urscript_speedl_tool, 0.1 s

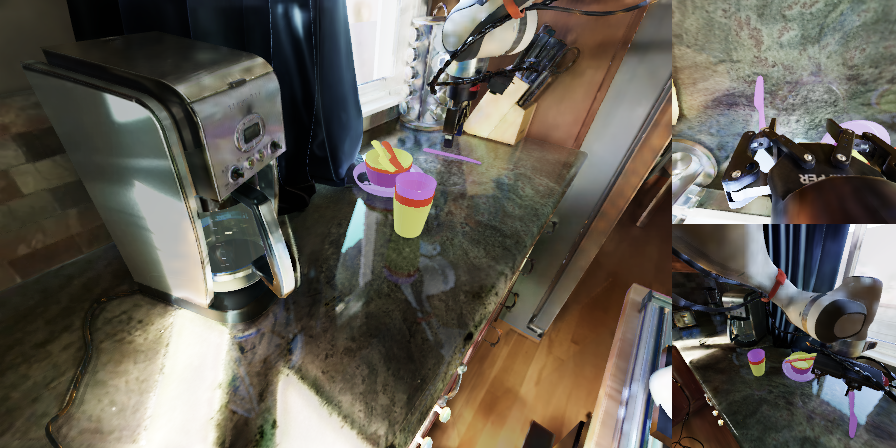R 315 345 834, 3 100 0, -53 2 -85, 88. Camera 426, 0 60 80, 100 0 0

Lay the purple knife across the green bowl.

speedl(in_tool([-0.006, -0.110, 0.043, 0.00, 0.00, -0.03]), a=5)
rq_move(0)
